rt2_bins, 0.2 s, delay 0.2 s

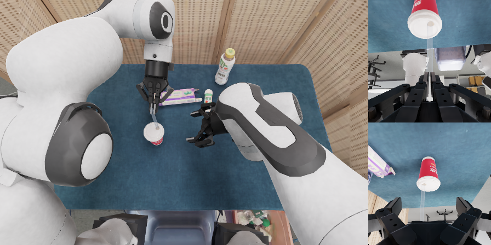R 391 -7 233, 5 71 -71, -100 8 1, 85. L 440 127 253, -80 4 -60, -6 -100 0, 3. Camera 151 5 864, 37 2 -93, 9 -100 1

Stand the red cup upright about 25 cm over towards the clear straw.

0 128 128 128 128 128 128 1 128 127 111 131 129 129 255
